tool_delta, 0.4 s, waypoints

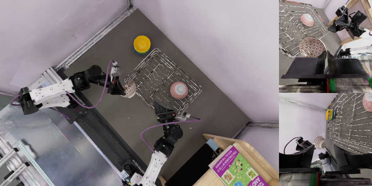R 101 963 87, -13 23 97, 27 95 -19, 74. L -79 947 156, 94 26 -23, -2 -62 -79, 5. Camera 1199, 0 99 16, 100 0 0

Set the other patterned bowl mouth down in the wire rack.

R466484497521499518501 L530550508484529492495
